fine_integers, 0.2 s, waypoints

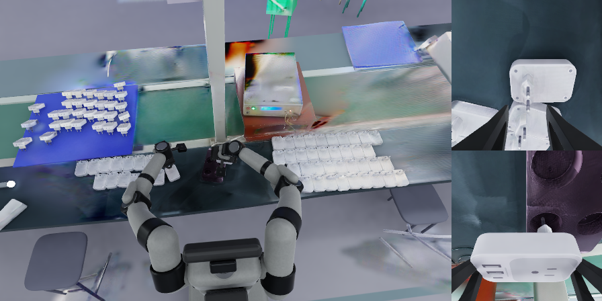R 563 -35 94, 34 -8 -94, 23 97 0, 82. L 557 254 76, 0 0 -100, -92 -38 0, 37. Camera -138 -11 1255, 54 -2 -84, -7 -100 -2
56252,-3535,9370,3190,27639,-537,8168,55739,25401,7581,-26094,17485,36,3736

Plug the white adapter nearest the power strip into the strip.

56289,-3296,8800,3178,27692,-509,4075,55731,25417,7079,-26060,17512,-18,3772
